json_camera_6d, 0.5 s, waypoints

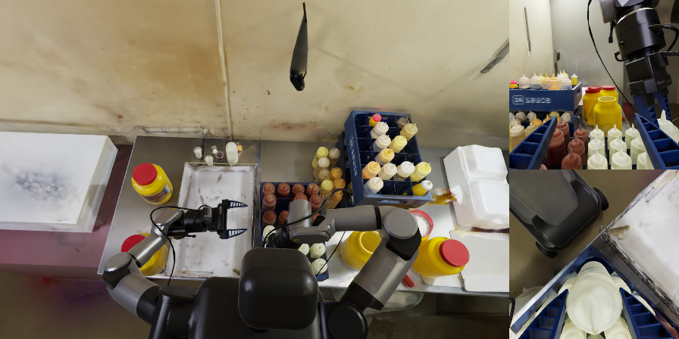R 76 334 1048, -24 63 74, -71 -63 32, 56. L -38 180 1044, 98 -10 -20, -1 88 -47, 86. Camera 1359, 2 -47 -88
{"right": {"position": [0.076, 0.334, 1.048], "rotation": [-0.664, 0.446, -0.600, -0.709, -0.631, 0.316], "gripper": 0.056}, "left": {"position": [-0.038, 0.180, 1.044], "rotation": [-0.219, -0.458, -0.862, -0.008, 0.884, -0.468], "gripper": 0.086}}

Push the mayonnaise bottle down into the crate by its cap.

{"right": {"position": [0.076, 0.342, 1.062], "rotation": [-0.665, 0.444, -0.600, -0.707, -0.632, 0.316], "gripper": 0.016}, "left": {"position": [-0.038, 0.181, 1.046], "rotation": [-0.214, -0.462, -0.861, -0.007, 0.882, -0.471], "gripper": 0.086}}
